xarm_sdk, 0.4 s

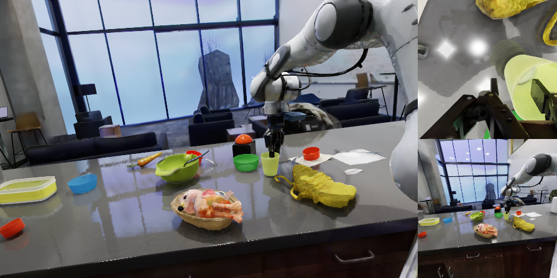R 563 -332 80, -3 13 -99, -10 99 14, 41. Camera 27 492 425, 73 -64 -25, -67 -73 -11
arm.set_servo_cartesian([562.7, -332.4, 79.6, 172.2, -1.0, -173.9])
arm.set_gripper_position(409)

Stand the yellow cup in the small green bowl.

arm.set_servo_cartesian([567.2, -333.4, 74.3, 173.0, -0.2, -174.2])
arm.set_gripper_position(403)
